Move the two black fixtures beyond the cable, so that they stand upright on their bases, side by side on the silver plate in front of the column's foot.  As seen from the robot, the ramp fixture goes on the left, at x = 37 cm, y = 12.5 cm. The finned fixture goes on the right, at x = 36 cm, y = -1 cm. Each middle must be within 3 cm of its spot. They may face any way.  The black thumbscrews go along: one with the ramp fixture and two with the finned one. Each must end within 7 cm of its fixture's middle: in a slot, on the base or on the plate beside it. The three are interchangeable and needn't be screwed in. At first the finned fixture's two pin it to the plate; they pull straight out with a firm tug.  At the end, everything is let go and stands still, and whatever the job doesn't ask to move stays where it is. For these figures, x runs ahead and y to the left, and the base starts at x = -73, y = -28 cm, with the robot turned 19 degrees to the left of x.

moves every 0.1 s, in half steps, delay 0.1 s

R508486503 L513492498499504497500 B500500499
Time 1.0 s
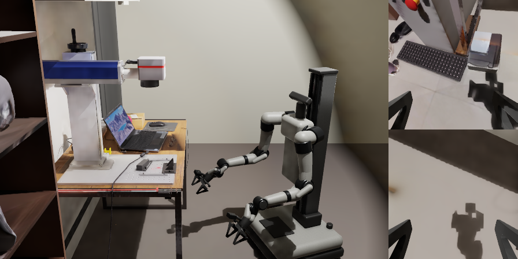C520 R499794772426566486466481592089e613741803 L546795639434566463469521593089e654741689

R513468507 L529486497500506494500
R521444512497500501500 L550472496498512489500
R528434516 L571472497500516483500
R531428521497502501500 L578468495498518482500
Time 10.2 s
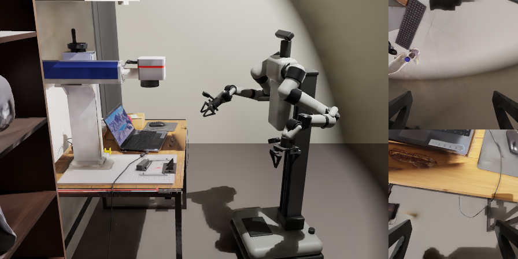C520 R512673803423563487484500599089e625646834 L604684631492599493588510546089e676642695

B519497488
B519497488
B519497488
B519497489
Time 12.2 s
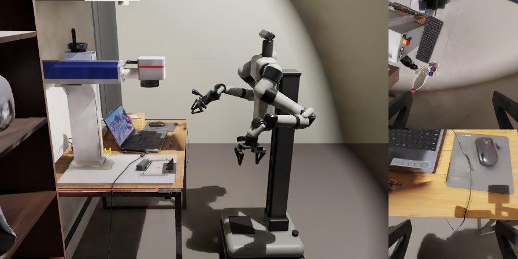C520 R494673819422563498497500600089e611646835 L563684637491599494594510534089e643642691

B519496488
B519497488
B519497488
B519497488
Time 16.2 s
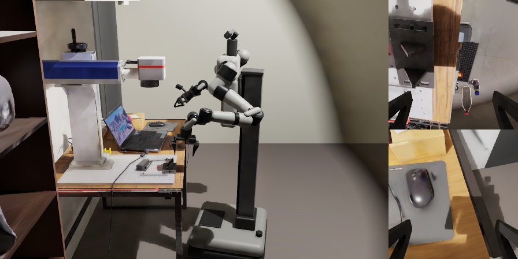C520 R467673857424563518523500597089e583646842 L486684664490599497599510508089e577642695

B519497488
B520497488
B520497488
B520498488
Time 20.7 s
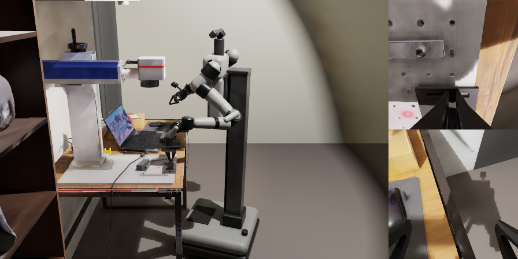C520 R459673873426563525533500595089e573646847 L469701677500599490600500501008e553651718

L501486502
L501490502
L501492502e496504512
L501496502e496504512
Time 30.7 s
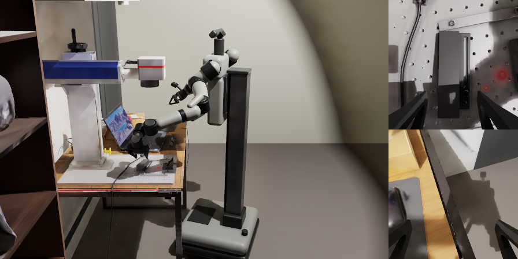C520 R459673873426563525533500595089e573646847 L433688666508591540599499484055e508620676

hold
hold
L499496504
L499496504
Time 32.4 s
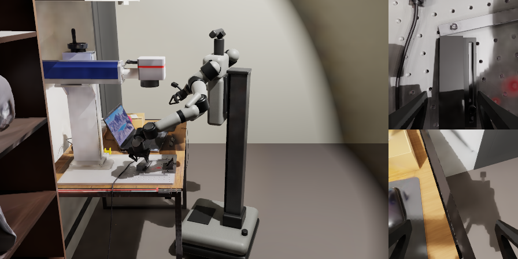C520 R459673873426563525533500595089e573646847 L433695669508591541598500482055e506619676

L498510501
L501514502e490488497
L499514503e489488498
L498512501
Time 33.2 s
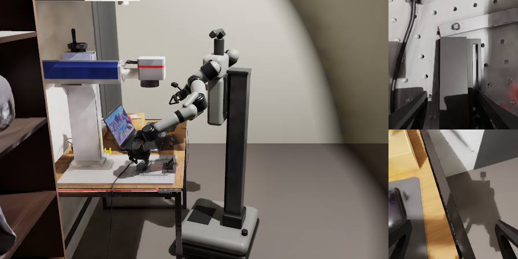C520 R459673873426563525533500595089e573646847 L433699670507591541598500482055e504618676

hold
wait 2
L502498499499498498460
L504498499499498498460
L504498499500500500460
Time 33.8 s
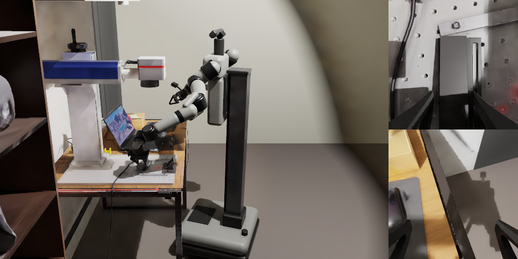C520 R459673873426563525533500595089e573646847 L433699670507591541598500483035e504618676

L504498501500500500472
L503498501500500500472
L501498502500500500472
L501484502
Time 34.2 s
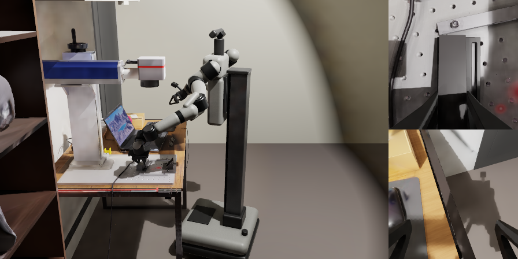C520 R459673873426563525533500595089e573646847 L433699670507591540598500483029e505618675

L501472502
L503462503
L506458504
L507476502
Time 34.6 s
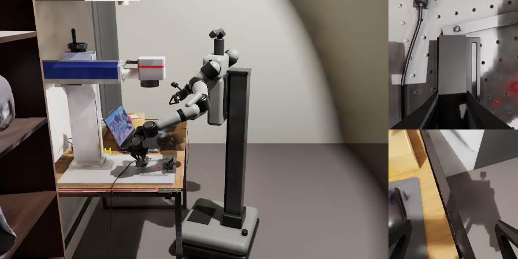C520 R459673873426563525533500595089e573646847 L432693670506592540598501483029e508618675

L507494502
L506500500
L504500501
hold
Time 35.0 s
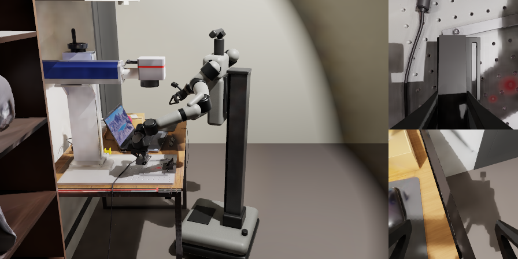C520 R459673873426563525533500595089e573646847 L432691670506592540598501483029e510619675

hold
hold
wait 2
L492498496499488498490
L483498493500478500490
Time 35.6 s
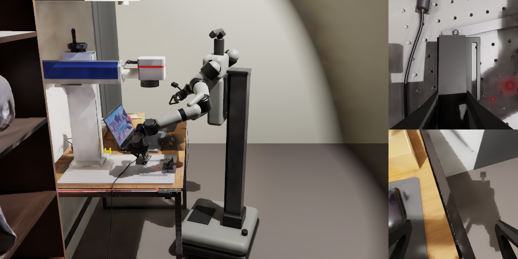C520 R459673873426563525533500595089e573646847 L433691670506591540599500484029e510619675

L473498495501470502490
L464496493501462504490
L461494492502462506490
L461494490500462506490e508522510
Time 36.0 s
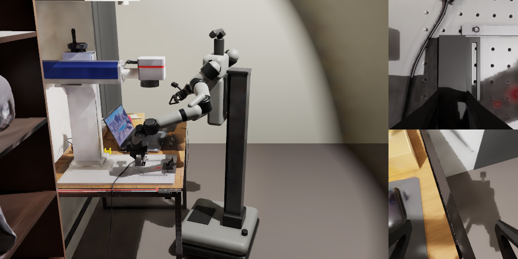C520 R459673873426563525533500595089e573646847 L429692668499591541600498507029e511620675

L459494491499460504490e506524513
L455490492500462506490
L456490490498462507490
L458492489498462505490
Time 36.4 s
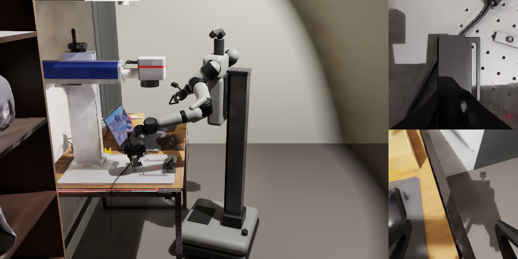C520 R459673873426563525533500595089e573646847 L422692666486591539594499535029e512624677

L461496490498462505490
L458494489498462505490
L459494493499462504490
L459494491499462504490
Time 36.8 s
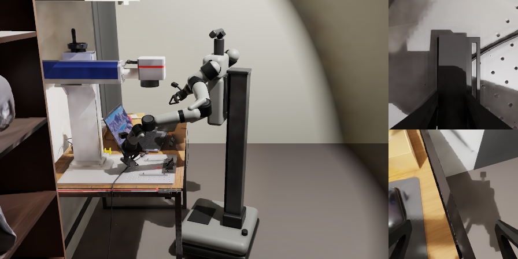C520 R459673873426563525533500595089e573646847 L415692663475591532580501560029e510625678

L457492492499462504490
L457490492499462504490
L457490492498462505490e475516519
L457490492498464505490e471516521
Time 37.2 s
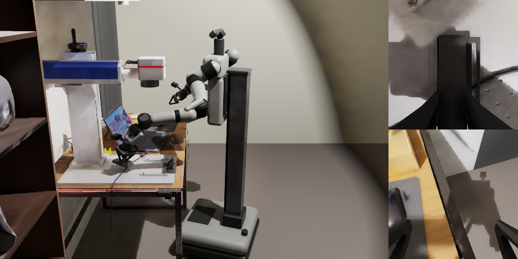C520 R459673873426563525533500595089e573646847 L408692661466591524560501580029e506627680

L457490492498462505490
L457490487498462505490
L459490485498460505490
L459492486499460504490
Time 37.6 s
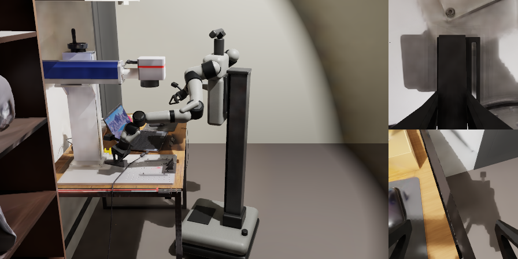C520 R459673873426563525533500595089e573646847 L401692660460591513537503593029e500629685

L461492490499462504490
L460490488499462504490
L465502491497470503490
L475512494497478503490
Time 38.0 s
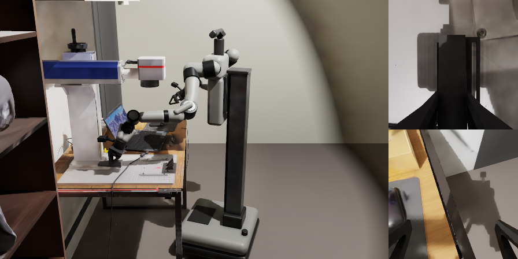C520 R459673873426563525533500595089e573646847 L395692657456590503510502599029e491631691

L484516497498484501490
L490510495498492501490
L492504496
L494504494
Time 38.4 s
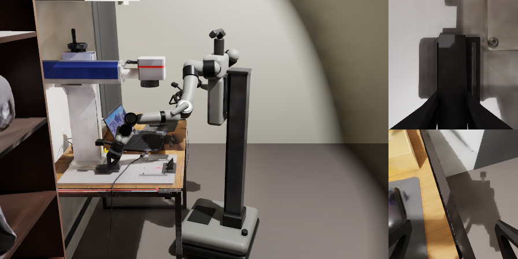C520 R459673873426563525533500595089e573646847 L393696657456590499501501600029e486632695

L496508493
L496510495
L496510495
L496504495
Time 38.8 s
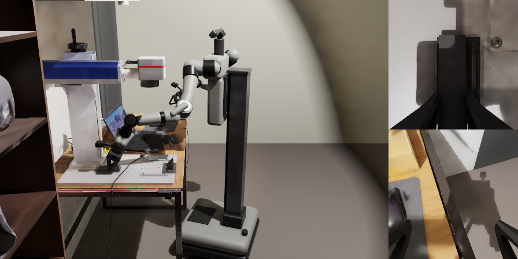C520 R459673873426563525533500595089e573646847 L392698657456590499501501600029e486632696

L496498495
L498498494
L498498494
L499498496
L499500496
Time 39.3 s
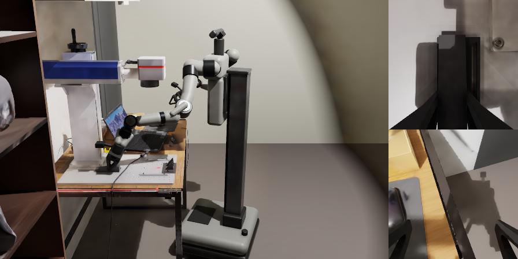C520 R459673873426563525533500595089e573646847 L392699656456590499501502600029e485632696

hold
hold
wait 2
L500498500500498500517
L500500500500498500517
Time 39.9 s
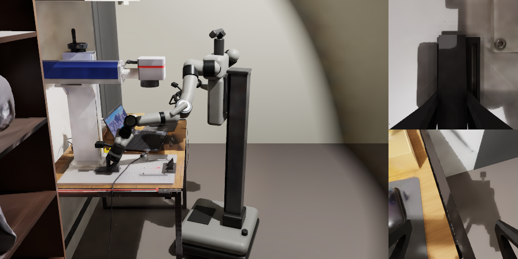C520 R459673873426563525533500595089e573646847 L392699656455589498501503600029e485632696

L500500500500500500515
L499496498
L499494498
L498496501
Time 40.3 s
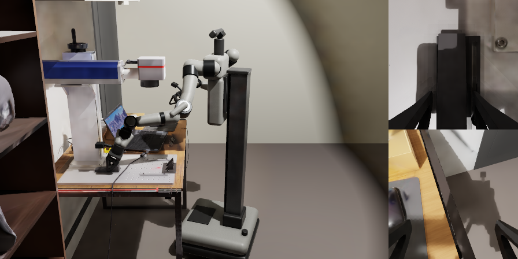C520 R459673873426563525533500595089e573646847 L392699656456590497500503600044e485632696

hold
L500466500
L499434503
L527428504
L558440503501500504500
L585486509503500501500
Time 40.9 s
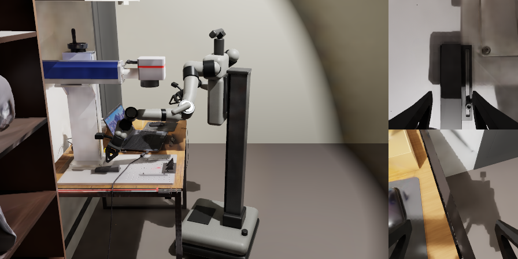C520 R459673873426563525533500594089e573646847 L393685657453588497501505600044e491633693

L593522512
L590526515504498499500
L552512510
L549508508
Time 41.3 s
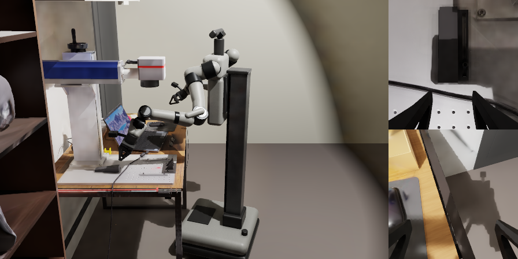C520 R459673873426563525533500594089e573646847 L409686658452588496500505600044e507640692

L561500511503500503500
L580504512503500503500
L558516509
L555514511504500501500
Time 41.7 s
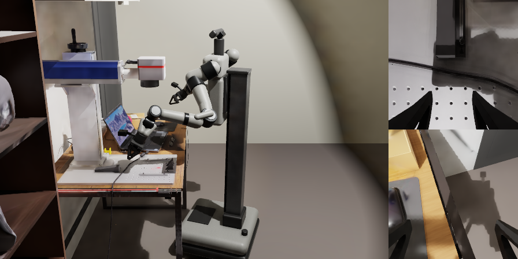C520 R459673873426563525533500594089e573646847 L420686660450587496500505600044e519644694

L559498511
L578502511501500504500
L554512509
L552508510503498501500
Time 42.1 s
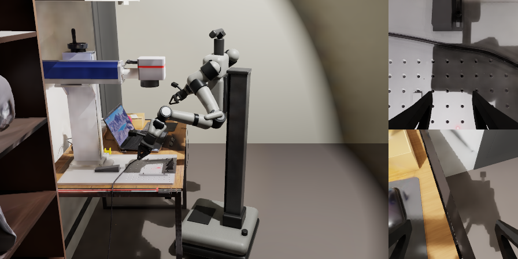C520 R459673873426563525533500594089e573646847 L432687661449586496500504600044e530646697

L557498512504500505500
L576502512
L555510506
L553504505501498502500
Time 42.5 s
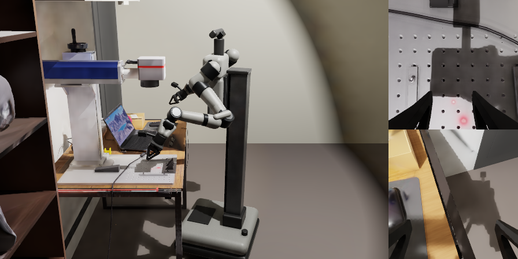C520 R459673873426563525533500595089e573646847 L443688662448585497499503600044e541647702

L550494510500502506500
L565502510
L559510505504498501500e542504547
L542500507e528508545
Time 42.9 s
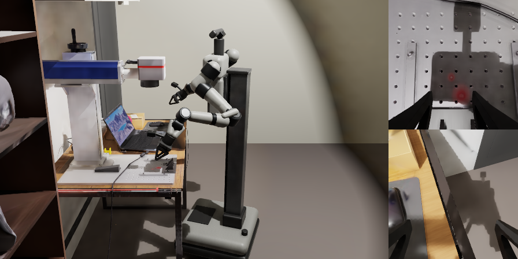C520 R459673873426563525533500595089e573646847 L453688663446584497500503600044e551646707

L530496507
L524494502
L524498502501500502500
L522498501e511506532
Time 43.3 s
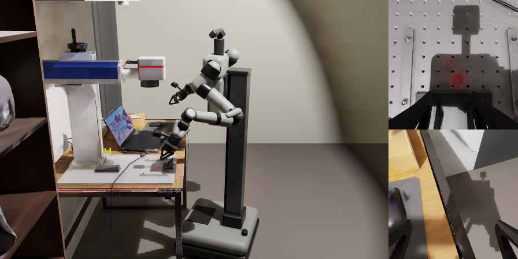C520 R459673873426563525533500595089e573646847 L458688664445583497499503600044e555647713

L518498504e505508534
L516496503
L511494502
L513494500
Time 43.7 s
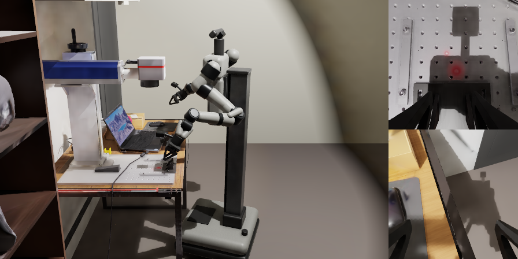C520 R459673873426563525533500595089e573646847 L462688665444583498499502600044e556648718

L511498501e500506523
L504496501e496506520
L499496503
L495494504
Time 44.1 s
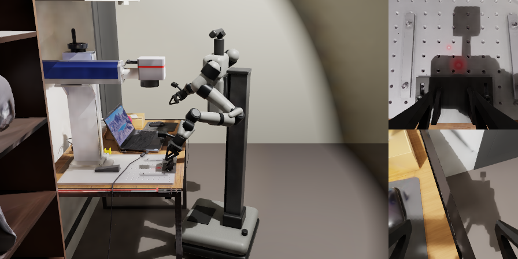C520 R459673873426563525533500595089e573646847 L464689664445583497499503600044e557649720

L497494503
L499496503
L499498503
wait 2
L506514500501498502522
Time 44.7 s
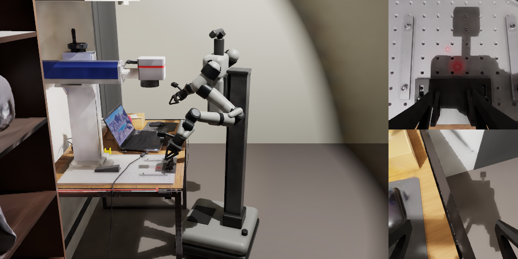C520 R459673873426563525533500595089e573646847 L464688665444583497499503600044e557649721

L513528500501498502522
L518532498500498500512
L515520495e492510532
L515516495e485514537
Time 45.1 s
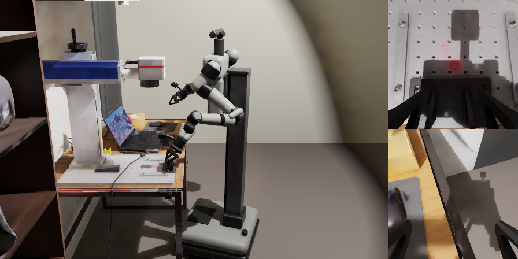C520 R459673873426563525533500595089e573646847 L465692665443582498500503600065e557650724

L507518502
L506518500
L511518496
L511516496e481510532
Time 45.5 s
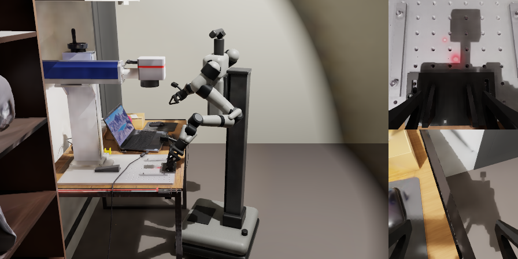C520 R459673873426563525533500595089e573646847 L466694665443582498500502600065e555652729

L511516496e476514540
L506514500
L506508498
L506504498e494502508
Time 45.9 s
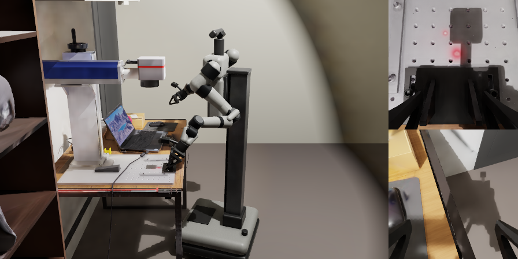C520 R459673873426563525533500595089e573646847 L467697665443582497499503600065e552654733

L504504499
hold
L503500497
L503502497
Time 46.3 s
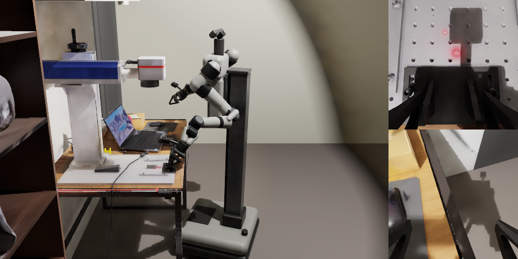C520 R459673873426563525533500595089e573646847 L468697665443582497499503600065e552654734

L503500497
hold
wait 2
L500498500500500500460
L500498500500500500460
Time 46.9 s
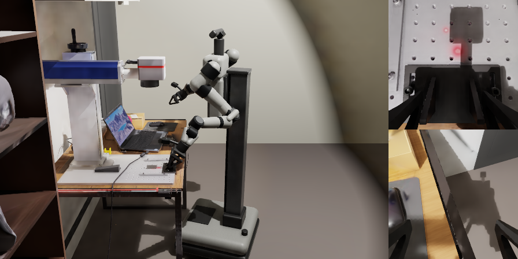C520 R459673873426563525533500595089e573646847 L468698665443582497499503600059e552654734

L500498500500500500460e486504515
L500498500500500500460e486504515
L501500502503498501460
hold
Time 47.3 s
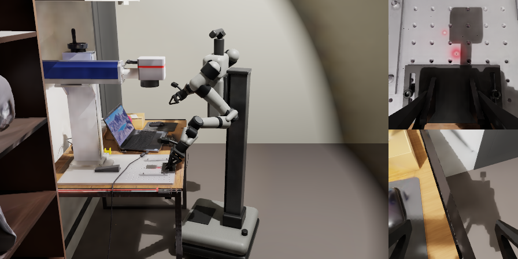C520 R459673873426563525533500595089e573646847 L467698665443582497499503600052e550655736

L502486499
L504474499
L502458499
L497448503e475506519
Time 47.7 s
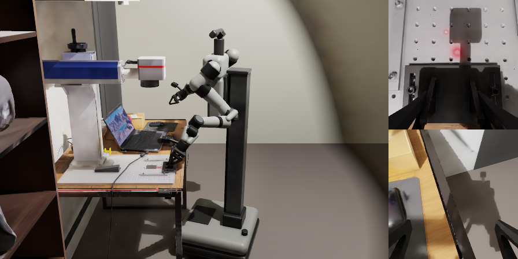C520 R459673873426563525533500595089e573646847 L468695665443582498498502600052e550655736

L494464502e473508520
L491486503
L495496504
L499498503
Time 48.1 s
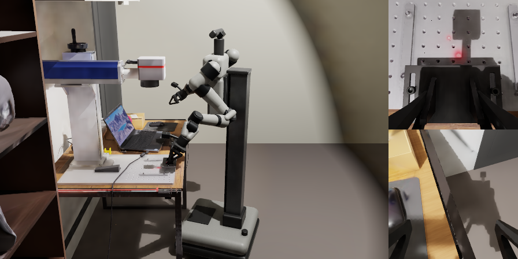C520 R459673873426563525533500595089e573646847 L468690664443582497498503600052e547655737

L499498503
L497496503
L497496503
hold
hold
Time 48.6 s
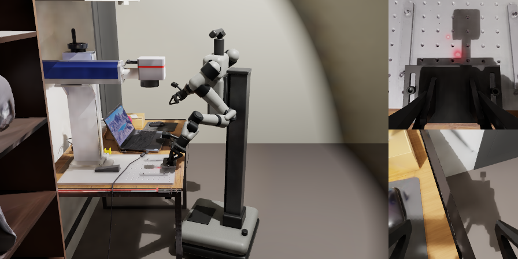C520 R459673873426563525533500595089e573646847 L469690665444582497498502600052e547656738

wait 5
L472500510
L443500520
L450494515
L453490506e466508499
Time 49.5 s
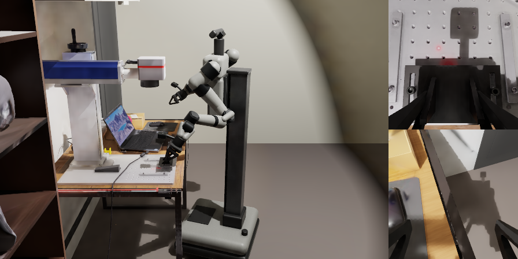C520 R459673873426563525533500595089e573646847 L461691669443582499500501600052e544657737

L450498509e460510501
L426498525
L428498525
L433498515
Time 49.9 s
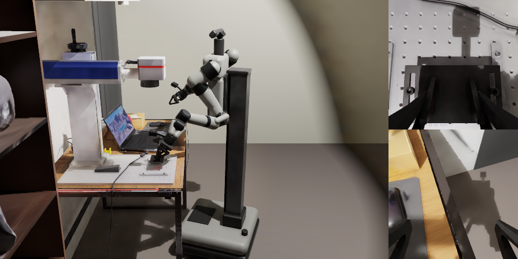C520 R459673873426563525533500595089e573646847 L450690672443582499500502600052e536659736

L433498515
L432496517
L432498517
L433500515
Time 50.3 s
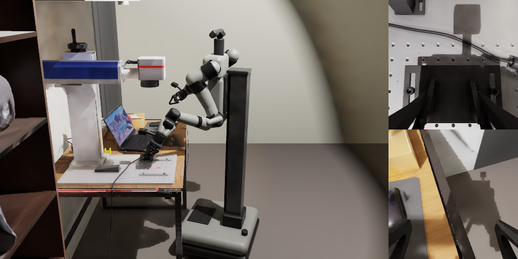C520 R459673873426563525533500595089e573646847 L436690677443582499500502600052e528660733

L431498515
L431496515
L432496517
L431496515
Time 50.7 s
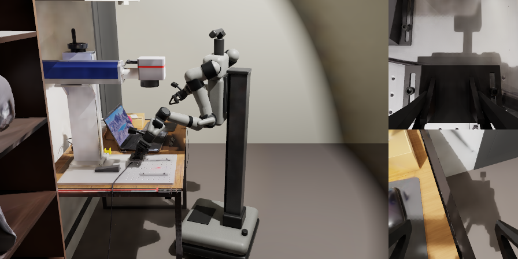C520 R459673873426563525533500595089e573646847 L422690682443582499500502600052e517660732

L431496515497500499490
L432496517
L432498517
L434500516
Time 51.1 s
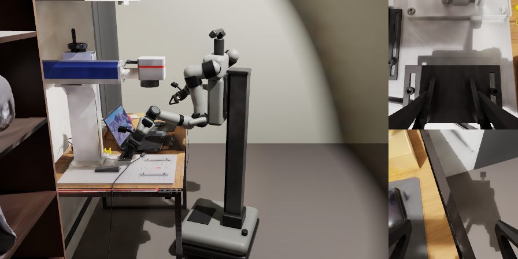C520 R459673873426563525533500595089e573646847 L408690687443582499501502600052e506658732

L439498514
L460496507
L470506506
L476516504
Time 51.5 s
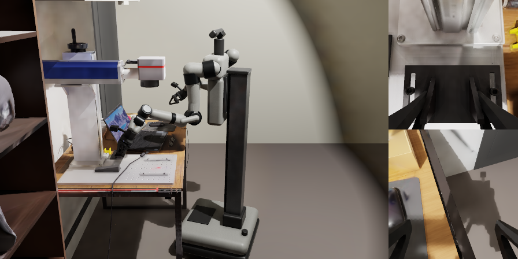C520 R459673873426563525533500595089e573646847 L398690690443582498500502600052e497655733

L479522507
L479514505
L484508503
L494508500
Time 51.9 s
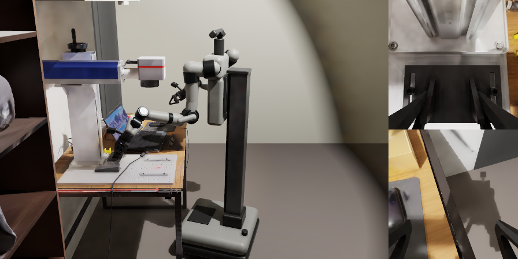C520 R459673873426563525533500595089e573646847 L393694691443582498500502600052e494653734

L499512498
L501518497
L501518497
L502516495
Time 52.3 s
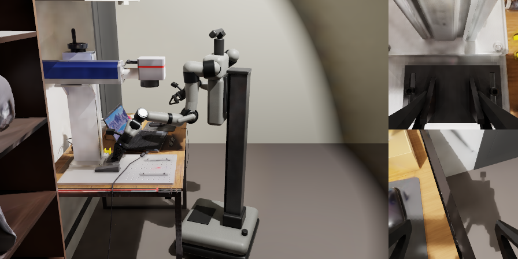C520 R459673873426563525533500595089e573646847 L392696692443582499501502600052e493653735

L504510492
L504504492
L502502493
L502502493
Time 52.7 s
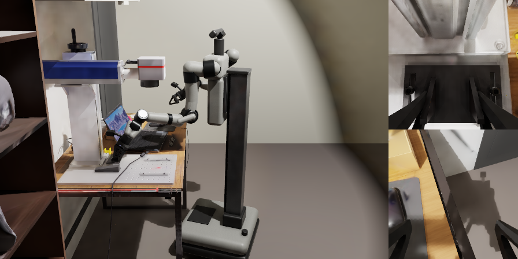C520 R459673873426563525533500595089e573646847 L392698692443582499501502600052e493653736

L504502492
L504500492
L502500495
hold
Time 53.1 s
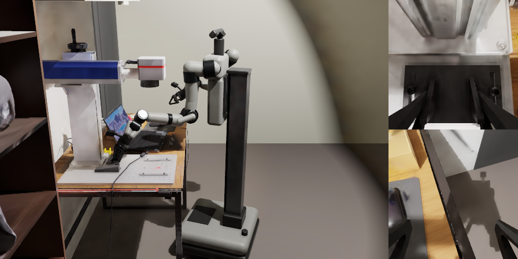C520 R459673873426563525533500595089e573646847 L392698692443582498500502600052e493653736

hold
hold
hold
L502500499500500500515
L502500499500500500515
